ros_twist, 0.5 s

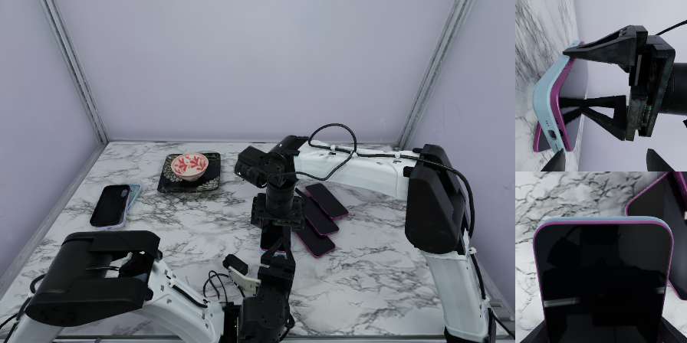R 273 -58 86, 17 -2 -98, -11 -99 0, 74. L 177 -61 115, 97 -25 -1, 1 -1 100, 62. Camera -180 -1 645, 76 -1 -65, 0 -100 1

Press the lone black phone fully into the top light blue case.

right_twist: {linear: {x: 0.010, y: -0.016, z: 0.026}, angular: {x: -0.01, y: 0.01, z: -0.09}}
right_gripper: {position: 0.065}
left_twist: {linear: {x: 0.001, y: 0.001, z: 0.001}, angular: {x: 0.00, y: 0.00, z: -0.01}}
left_gripper: {position: 0.062}
